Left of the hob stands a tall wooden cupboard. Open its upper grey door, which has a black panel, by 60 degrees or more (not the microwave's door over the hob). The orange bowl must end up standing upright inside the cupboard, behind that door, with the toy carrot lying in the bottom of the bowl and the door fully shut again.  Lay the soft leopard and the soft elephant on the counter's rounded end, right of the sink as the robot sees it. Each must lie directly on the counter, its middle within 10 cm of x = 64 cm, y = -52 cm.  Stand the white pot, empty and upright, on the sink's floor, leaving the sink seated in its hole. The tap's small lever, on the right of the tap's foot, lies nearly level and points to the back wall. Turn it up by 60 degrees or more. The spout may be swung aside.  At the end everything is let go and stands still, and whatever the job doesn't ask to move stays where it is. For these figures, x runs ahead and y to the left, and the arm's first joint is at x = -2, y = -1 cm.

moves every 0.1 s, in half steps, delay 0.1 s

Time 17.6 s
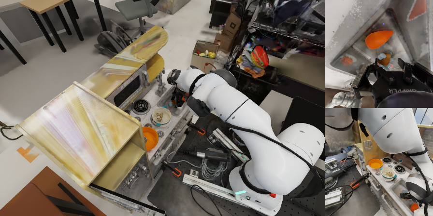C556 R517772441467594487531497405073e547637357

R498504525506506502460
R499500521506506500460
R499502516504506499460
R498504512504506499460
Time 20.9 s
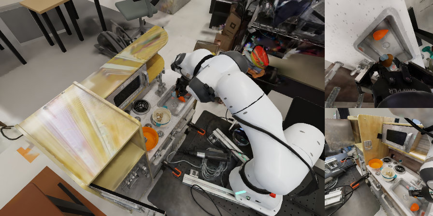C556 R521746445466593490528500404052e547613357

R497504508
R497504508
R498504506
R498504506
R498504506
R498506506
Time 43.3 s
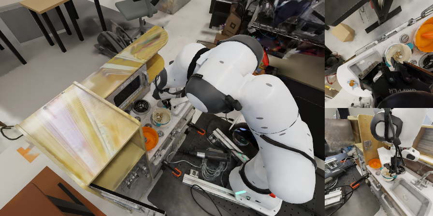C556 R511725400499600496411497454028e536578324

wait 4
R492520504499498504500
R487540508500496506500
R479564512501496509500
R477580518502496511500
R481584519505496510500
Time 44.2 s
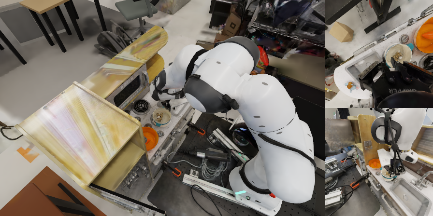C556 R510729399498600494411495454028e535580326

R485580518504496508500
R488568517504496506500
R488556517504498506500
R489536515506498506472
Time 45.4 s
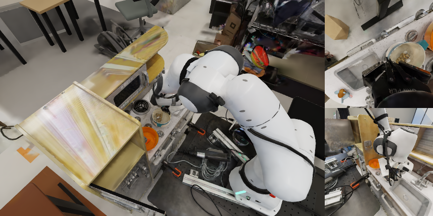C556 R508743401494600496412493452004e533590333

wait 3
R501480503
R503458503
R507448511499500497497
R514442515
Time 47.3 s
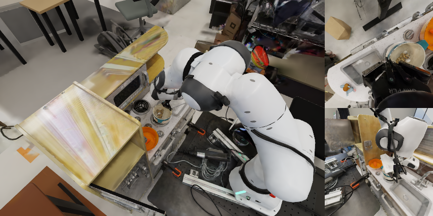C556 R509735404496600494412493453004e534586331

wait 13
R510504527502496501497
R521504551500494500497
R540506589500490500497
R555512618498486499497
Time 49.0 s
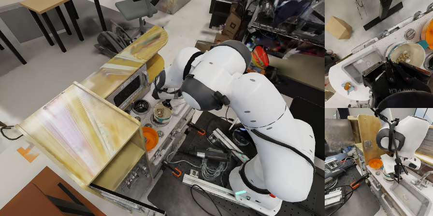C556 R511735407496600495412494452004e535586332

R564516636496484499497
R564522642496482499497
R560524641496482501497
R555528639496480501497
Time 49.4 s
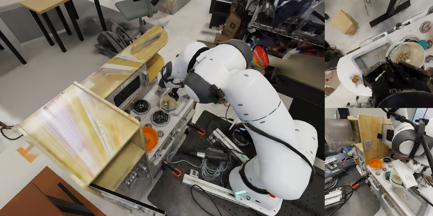C556 R521734425497600495415495447004e539592341

R546544627496482499497
R541560617496482499497
R526588585498484499497e535616567
R512608559497488501497e531620557
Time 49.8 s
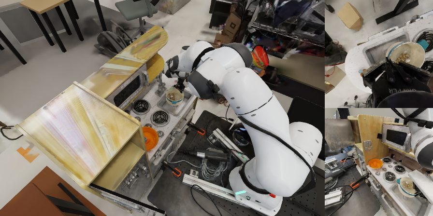C556 R530737443499600494419495442004e545602351

R498622531497490501497
R492626518497492503497
R489610515499494502497
R489596515
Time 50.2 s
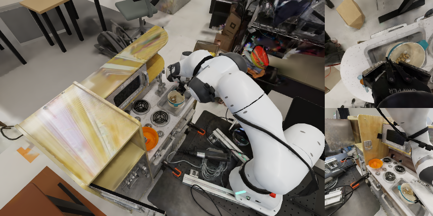C556 R532752447500600492420495440004e547616357

R490574516
R490560516
R490542516503500505522
R490528516503502505522
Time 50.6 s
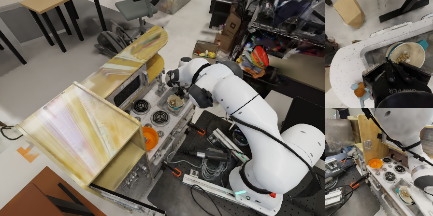C556 R532761447501600492422496438005e548625358

R492520512503502505520
R492516510503502505511
R494518506
R496518505
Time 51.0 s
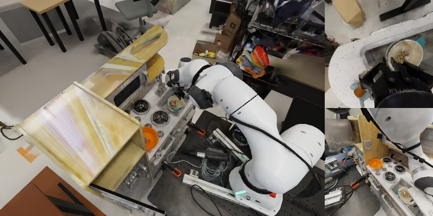C556 R531762448501600493422496438027e549627359

R499518504
R499514504
R499508504
R497502503
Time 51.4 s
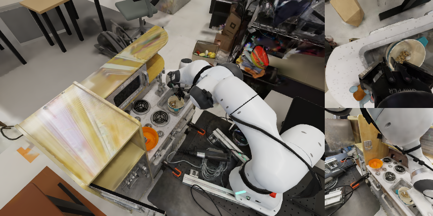C556 R531764449499600493421495438027e550628359

R496498501
R496496499
R498472499
R502446501
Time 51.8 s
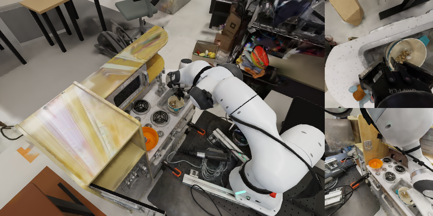C556 R531764449499600493422495438027e550629359

R501428498497508501529
R502414494496516501529
R501426477494536500526
R500444462490552499517
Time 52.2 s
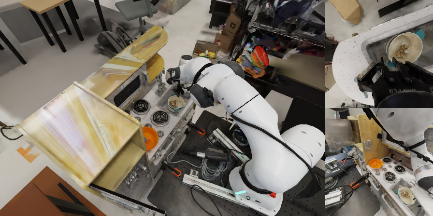C556 R529757453496600496419495442043e550625359

R498460451488566498509
R494470447486576497500
R494472447486580497500
R496470450488582498500
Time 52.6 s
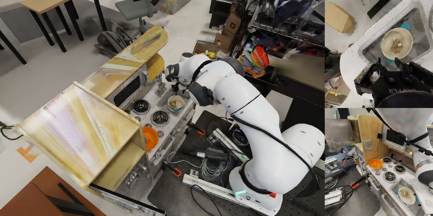C556 R526753452493600496404492473056e547621358

R495466452488584498500
R495464452488584498500e479444476
R494464454488586498500e480444477
R496464456490586499500
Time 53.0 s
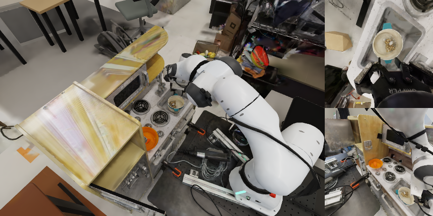C556 R524752448491599496402491516056e544618355

R495466458492586499500
R495466458494586500500
R495468458494584498500
R497468459494584498500
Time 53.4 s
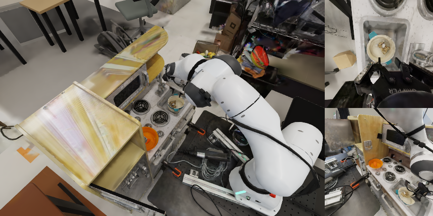C556 R520749446488599497418491557056e542615353

R499470460494576498500
R502470463494568498500
R506472468494550498500
R510474472496538499500
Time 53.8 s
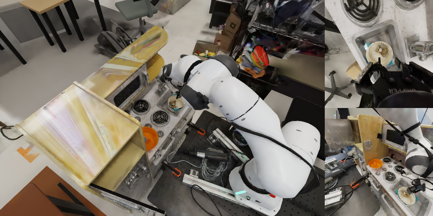C556 R518748443487599500445492583056e538613349

R510478476496524499500
R512480477496514499500
R513480479496508499500
R513480479
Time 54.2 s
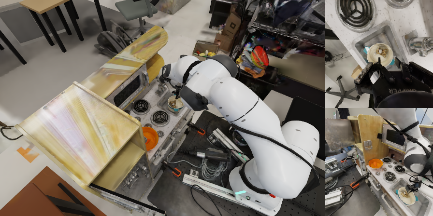C556 R518747442487599501455493589056e537612348

R511480479
R510480478
R509482480
R508488484
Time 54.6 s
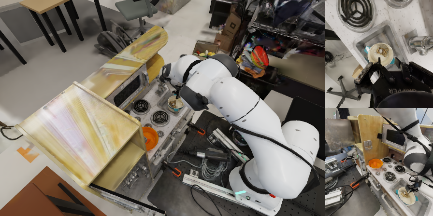C556 R518746442487599501456493589056e537610348

R506496487
R504500493
R503504497
hold
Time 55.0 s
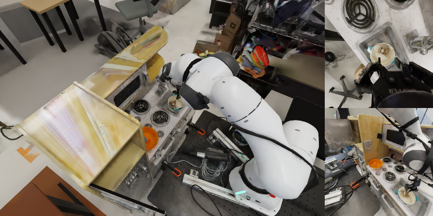C556 R519744440488599500457494590056e537608347

R497502501
R497502503
R497502503
R497502503
R497502503
R497502503
R497502503
R497502503
R497502503
R499502504
R501504504
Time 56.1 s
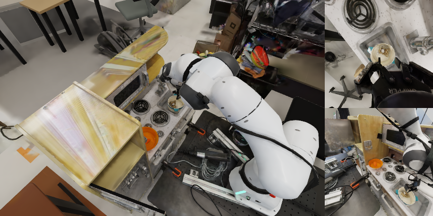C556 R519744439488599500457495590056e537608347

R501504503
R503504503
R503504503
R503508503504486501490
R502512501506474502490
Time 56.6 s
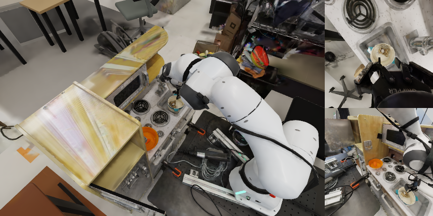C556 R519744439488599500456495590054e537608347

R502520501509452505493
R500526500512436508500
R501530503516426510500
R503530505518420510500
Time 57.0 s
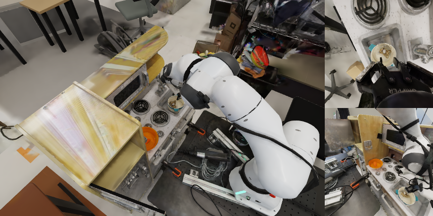C556 R519747438486599498435492576045e538609348

R501530504520418511500
R498528506520416511500
R498528506520416511500
R498528506520416509500
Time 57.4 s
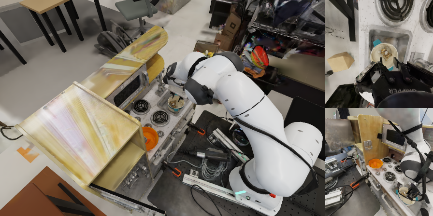C556 R520752437480598497411483542045e542610352

R500528506518422508500
R500530506519428506500e538514530
R494544506516446503500
R487558506514462503500
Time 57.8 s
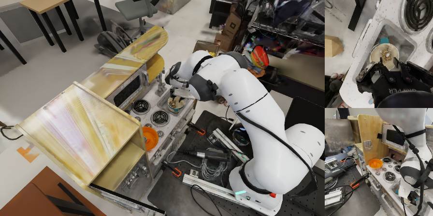C556 R520756437476597495403476504045e547612356

R482568509511476499500
R482572509509486499500
R484562511509492497500
R485552514509496497500
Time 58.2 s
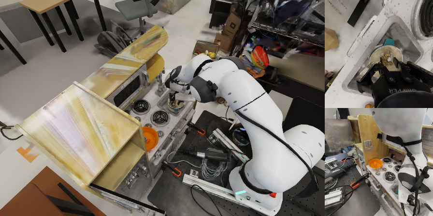C556 R518765435475597494404475492045e549619358

R488538517509496499460
R490530518509498499460
R492518516507498498460
R495512515507500498467
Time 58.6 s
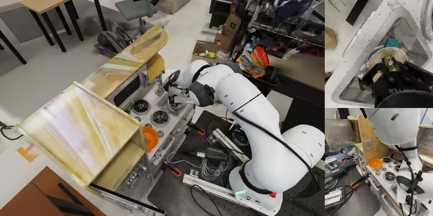C556 R517770436475597494404475490032e548625359

R504484512507500498470
R511460510507500498470
R518430510505500497470
R521402505
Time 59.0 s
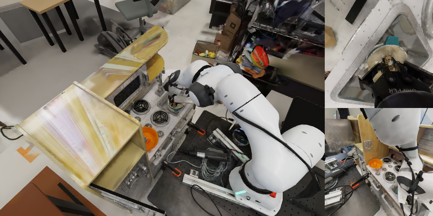C556 R517769438475597495404475490030e549624359

R523378495
R522366484
R517382474
R515404467
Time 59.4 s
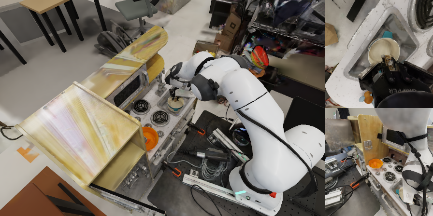C556 R518755442474597498404474491030e549614358

R515438463497496495490
R513466462497496495490
R513482467497496495490
R512490470499496496490
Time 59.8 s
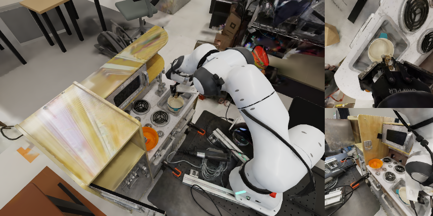C556 R519747441474596498404474491030e550606357

R510488476499496496490
R507486479499496496490
R506486483
R504488487
